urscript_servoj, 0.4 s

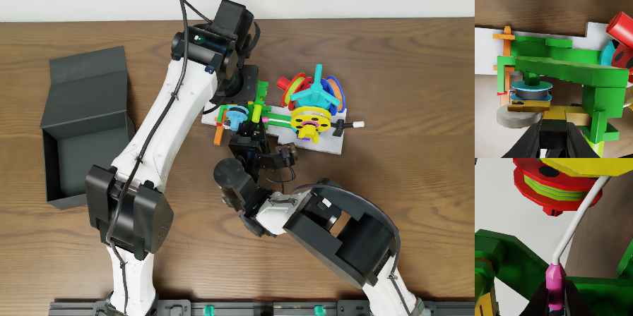R joints 52 125 54 56 65 87, 401 8 127, 97 -24 -9, -16 -25 -96, 11. L joints -24 119 117 -71 8 -17, 426 46 199, 22 -23 -95, -14 -97 20, 16. Camera 42 40 915, 33 2 -94, 0 -100 -2
servoj([0.9100, 2.1731, 0.9448, 0.9861, 1.1369, 1.5152]) # right
rq_move(226) # right
servoj([-0.4149, 2.0826, 2.0472, -1.2320, 0.1313, -0.2909]) # left
rq_move(210) # left

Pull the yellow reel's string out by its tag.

servoj([0.9131, 2.1800, 0.9584, 0.9861, 1.1530, 1.5151]) # right
rq_move(255) # right
servoj([-0.4176, 2.0891, 2.0600, -1.2423, 0.1245, -0.2873]) # left
rq_move(255) # left
